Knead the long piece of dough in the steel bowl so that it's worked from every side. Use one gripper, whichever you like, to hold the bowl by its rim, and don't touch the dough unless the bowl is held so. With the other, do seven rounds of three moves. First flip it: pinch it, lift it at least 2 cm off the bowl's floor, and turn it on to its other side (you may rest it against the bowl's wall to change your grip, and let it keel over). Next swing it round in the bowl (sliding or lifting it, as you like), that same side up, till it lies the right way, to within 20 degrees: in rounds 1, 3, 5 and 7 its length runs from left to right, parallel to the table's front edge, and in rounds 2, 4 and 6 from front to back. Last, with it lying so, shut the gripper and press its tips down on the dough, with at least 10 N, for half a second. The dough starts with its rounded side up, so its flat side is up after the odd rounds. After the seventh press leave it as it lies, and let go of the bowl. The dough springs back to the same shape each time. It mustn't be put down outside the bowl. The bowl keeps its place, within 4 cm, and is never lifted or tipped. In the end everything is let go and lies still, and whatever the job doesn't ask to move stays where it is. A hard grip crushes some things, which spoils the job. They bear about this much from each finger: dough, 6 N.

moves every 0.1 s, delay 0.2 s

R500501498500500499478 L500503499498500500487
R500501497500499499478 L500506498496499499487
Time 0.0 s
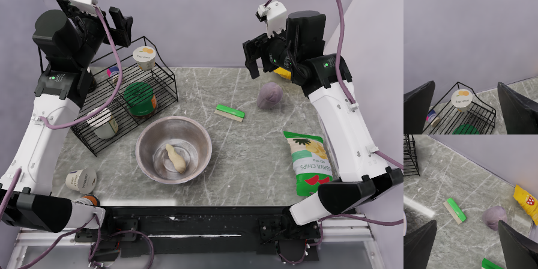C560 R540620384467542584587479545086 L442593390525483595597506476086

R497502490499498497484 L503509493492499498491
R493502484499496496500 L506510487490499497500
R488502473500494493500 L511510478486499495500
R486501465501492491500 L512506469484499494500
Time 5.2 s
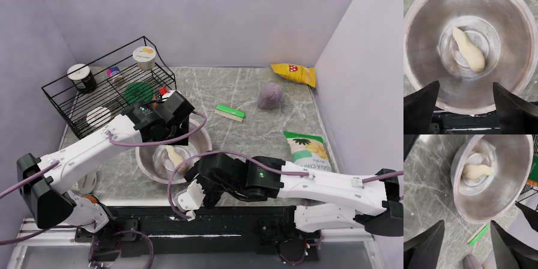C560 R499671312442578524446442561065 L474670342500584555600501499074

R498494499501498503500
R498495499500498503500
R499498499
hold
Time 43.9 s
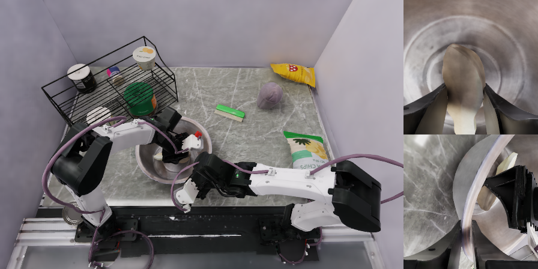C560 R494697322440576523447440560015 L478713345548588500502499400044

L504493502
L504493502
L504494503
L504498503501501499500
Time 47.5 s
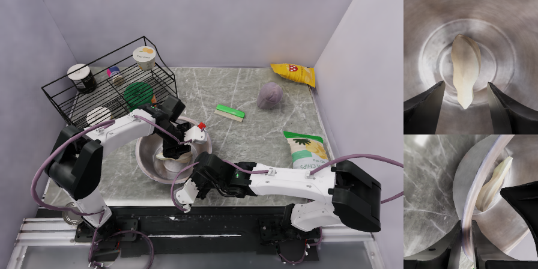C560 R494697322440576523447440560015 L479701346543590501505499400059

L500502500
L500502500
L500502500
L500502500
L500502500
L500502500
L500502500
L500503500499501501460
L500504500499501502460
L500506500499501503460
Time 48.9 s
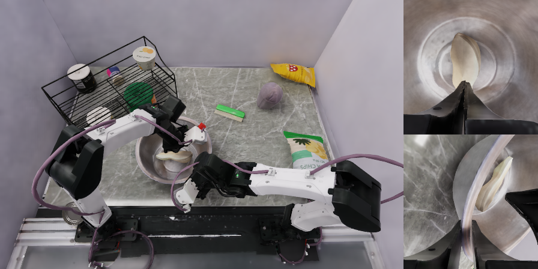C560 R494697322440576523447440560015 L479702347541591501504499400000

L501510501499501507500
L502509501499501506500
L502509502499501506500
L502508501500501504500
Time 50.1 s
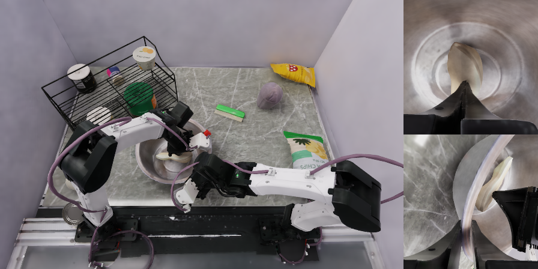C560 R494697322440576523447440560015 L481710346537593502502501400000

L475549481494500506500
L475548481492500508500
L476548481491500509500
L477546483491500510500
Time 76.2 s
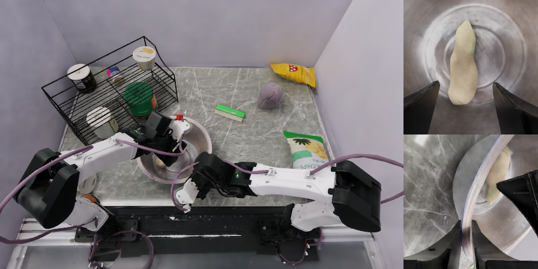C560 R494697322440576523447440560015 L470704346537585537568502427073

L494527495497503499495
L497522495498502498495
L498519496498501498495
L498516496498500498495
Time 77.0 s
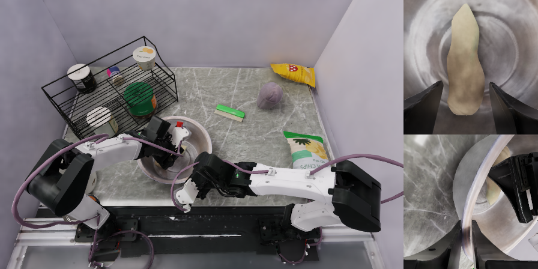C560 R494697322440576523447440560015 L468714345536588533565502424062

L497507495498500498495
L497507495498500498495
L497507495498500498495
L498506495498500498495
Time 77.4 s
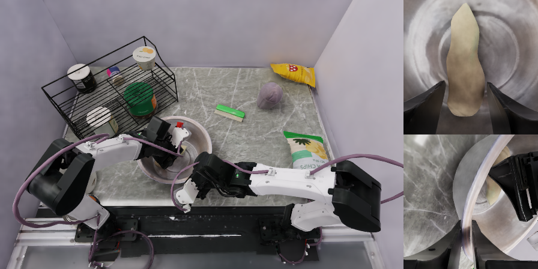C560 R494697322440576523447440560015 L468714345536587533565502424056

L499503497499500498495
L501501499500500498495
L501500500500500499495
L501499500500500500495
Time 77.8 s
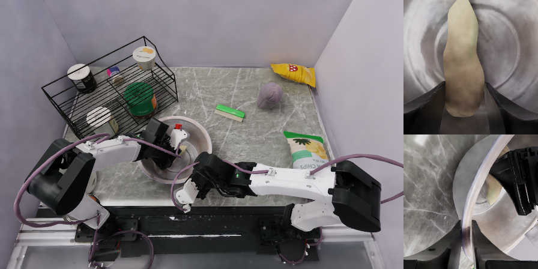C560 R494697322440576523447440560015 L467716344537587531565499424050

L501499500500500500495
L501499500500500500495
L501499500500500500495
L500499500500500500508
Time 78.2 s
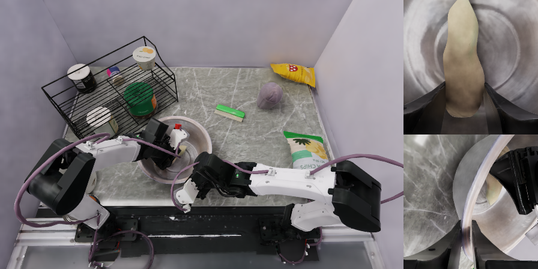C560 R494697322440576523447440560015 L467716344537587531565499424047

L500498500
L499498499499499500500
L499496499499497501500
L499493499499495501500
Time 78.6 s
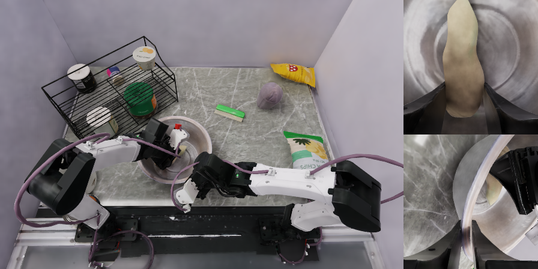C560 R494697322440576523447440560015 L467716344537587531565499424046

L499491499499490501500
L499489499499485501500
L498486499500480501500
L499484499501476501500
L500484499502472501500
L501484500504469500500
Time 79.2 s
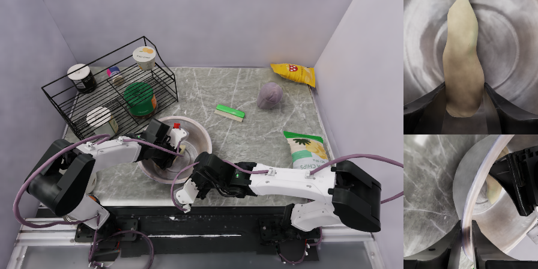C560 R494697322440576523447440560015 L467715343533588533574498433046

L502486500504467500500
L502487500504465500500
L501488499504464500500
L501488499505464500500
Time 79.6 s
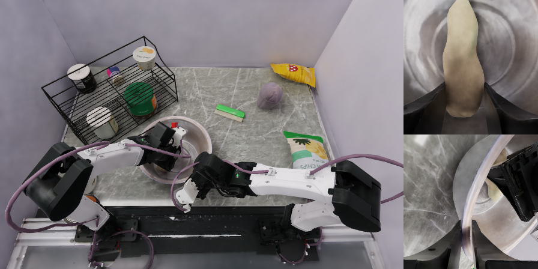C560 R494697322440576523447440560015 L469714340523589539588498453046

L502487501506465500500
L503486503506466500500
L504486505506469501500
L503488505506472501500
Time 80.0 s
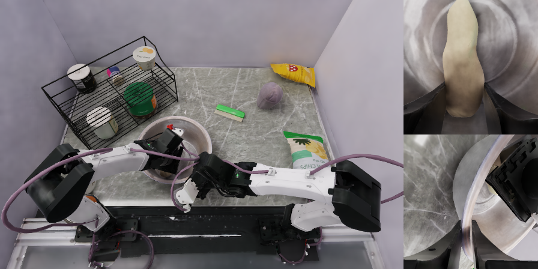C560 R494697322440576523447440560015 L470714336511589544598499479046

L501492504505476502500
L499493503504480503500
L499493505504485503500
L500492507505489503500
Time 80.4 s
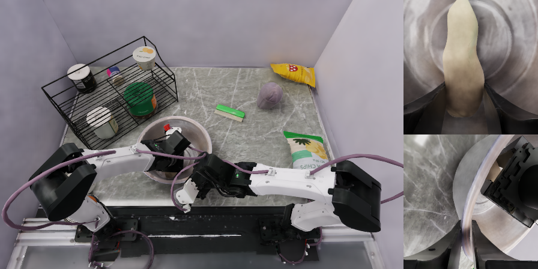C560 R494697322440576523447440560015 L473713336502589546600498499046

L499492507505492503500
L498492507505494503500
L498492507505495503500
L498492508505496503500
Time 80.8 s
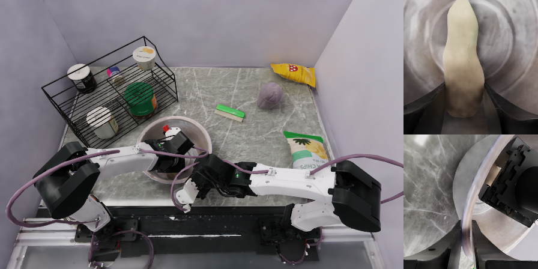C560 R494697322440576523447440560015 L473713335499589546600498506046

L499493509506496503500
L500495509506497502500
L499501507504498502500
L498507505503499502500
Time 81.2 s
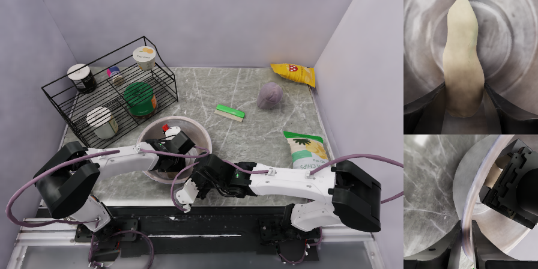C560 R494697322440576523447440560015 L474712336498588548600498508046

L498510503502499502500
L498510503
L497508502502499501514
L496506501502499501513
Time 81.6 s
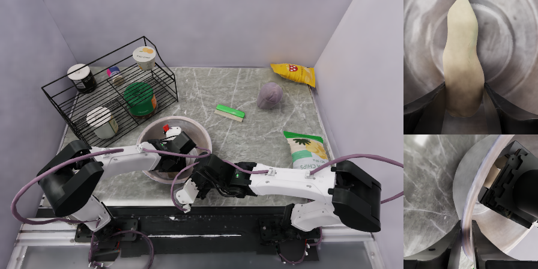C560 R494697322440576523447440560015 L474714337496588548600500508046

L496505501502499501510
L494505499
L494506498
L493506498
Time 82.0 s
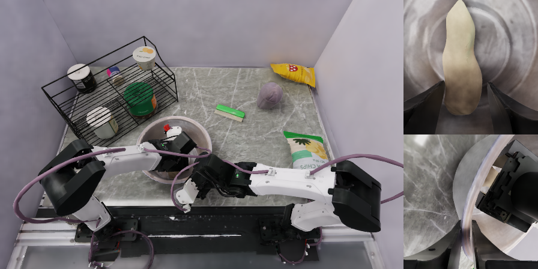C560 R494697322440576523447440560015 L474714338497587549600498508059

L493504496499500503500
L494501495498501503500
L495493495497502503500
L495487494495503503500
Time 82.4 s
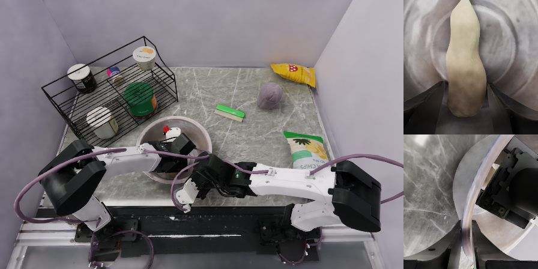C560 R494697322440576523447440560015 L473715337496587549600500509059

L496478494494503502500
L497469495493504501500
L499465496493505500500
L500463498494505498500
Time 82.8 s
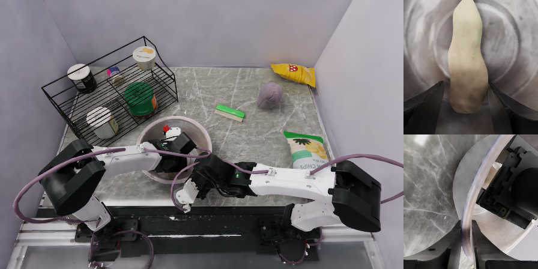C560 R494697322440576523447440560015 L472713336494588547600503508059

L500468500495504498500
L500474499496503498500
L499482498497503498500
L499486498497503498500
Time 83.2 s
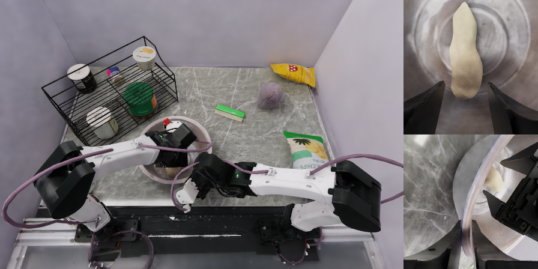C560 R494697322440576523447440560015 L473705337495589545600502506059

L499488498498503498500
L500488499498502498500
L501488499499502498500
L501488500499502498500
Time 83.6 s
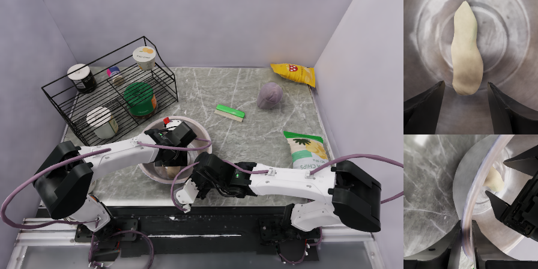C560 R494697322440576523447440560015 L473705337495590543600503506059

L501489500499502498500
L501492500
L500497499
hold
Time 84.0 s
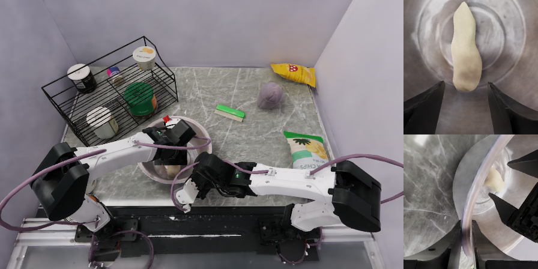C560 R494697322440576523447440560015 L473701337498590543600501504059

hold
hold
hold
hold
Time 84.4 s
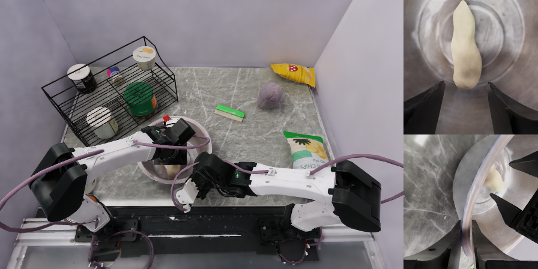C560 R494697322440576523447440560015 L473701337498591542600501503059

L500502501500499499460
L500503500499499499460
L501505499497498499460
L501506499496498499479
L502508499495497499485
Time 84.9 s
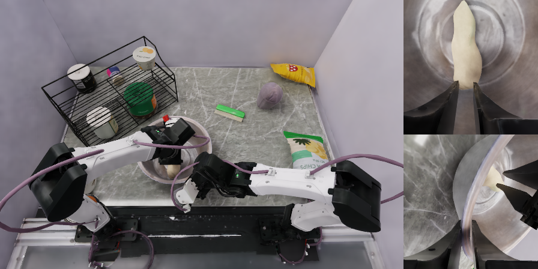C560 R494697322440576523447440560015 L473701337498591542600500504016

L501510499494496500500
L501512498493496501500
L501513497493496501500
L500512498493496501500
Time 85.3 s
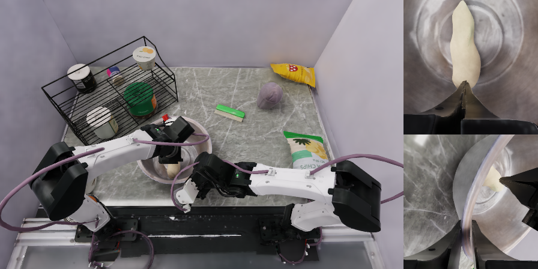C560 R494697322440576523447440560015 L474702337499592539600499505000

L501511499494496500500
L501510500496496500500
L502510500497497500500
L503514500498497500500
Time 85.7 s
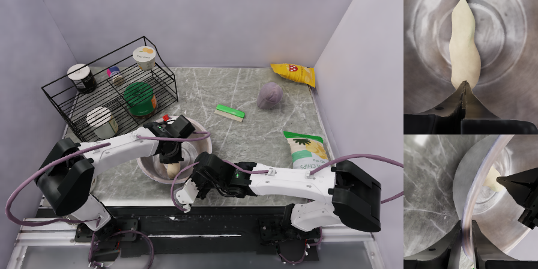C560 R494697322440576523447440560015 L474703337498594535600500507000

L503518501499498499500
L501526498
L498532493500497499500
L492539484
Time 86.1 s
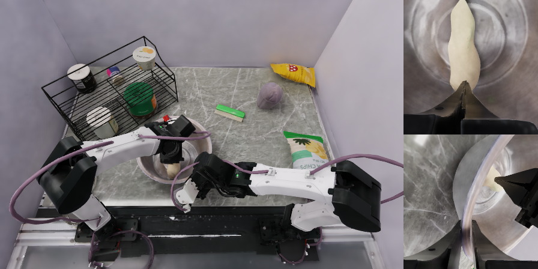C560 R494697322440576523447440560015 L474705338499593535600499507000

L489541479
L489536479498498501500
L484539475496499504500
L485538475493499506500
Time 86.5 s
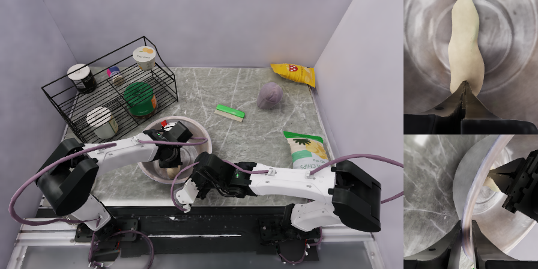C560 R494697322440576523447440560015 L473710336502592539599494509000

L484538475492499508500
L484538475490499508500
L484538475490499509500
L484538475490499509500
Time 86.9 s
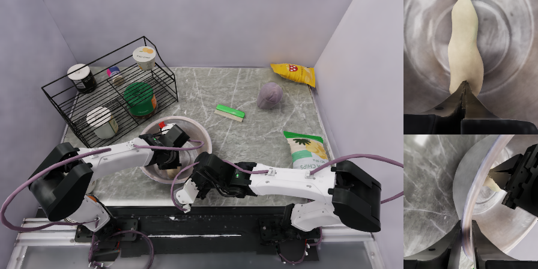C560 R494697322440576523447440560015 L473710336504591541599492508000

L484537475490499509500
L484538475490499508500
L484538475490499508500
L483536475489499509500
L482534474487499511500
L485524478487499511500
L487515483486499511500
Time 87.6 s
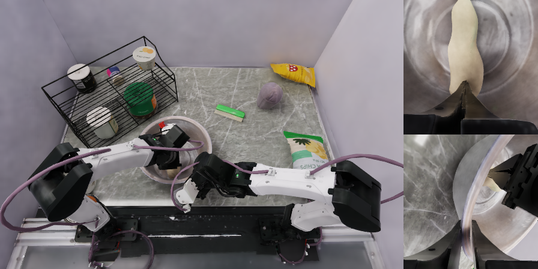C560 R494697322440576523447440560015 L473710336504591542599492508000

L491502488486500511500
L495490493486500509500
L498483495488500506540
L499479498490500503540
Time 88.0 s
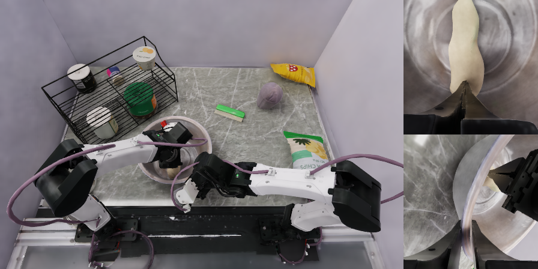C560 R494697322440576523447440560015 L473708336498594535600499508000

L497487497491500502540
L496494496491500503536
L495502495493500503532
L496506494494500503519
